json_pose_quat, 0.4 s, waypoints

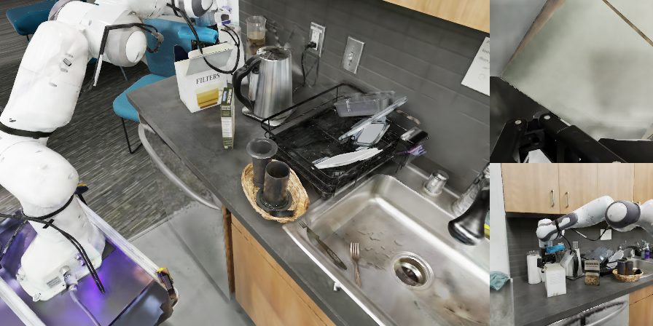R 744 135 238, 3 -4 -100, -21 98 -4, 87. Camera -109 -656 851, 57 43 -70, 59 -80 0
{"arm": {"position": [0.744, 0.135, 0.238], "rotation": [0.011, -0.107, 0.994, -0.020], "gripper": 0.087}}

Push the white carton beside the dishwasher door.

{"arm": {"position": [0.653, 0.150, 0.240], "rotation": [0.000, -0.119, 0.993, 0.002], "gripper": 0.088}}
